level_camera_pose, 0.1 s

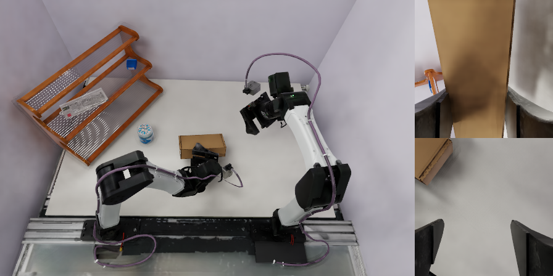R 213 762 530, -37 84 40, 73 0 68, 80. L 7 893 482, 20 38 90, -3 92 -39, 50. Camera 969, 4 85 52, 100 -5 0
R553690383463584540573500568080 L502723371520538590497592461050

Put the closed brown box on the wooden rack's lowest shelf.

R553690383463584540574500567080 L503716370521534592503594465030
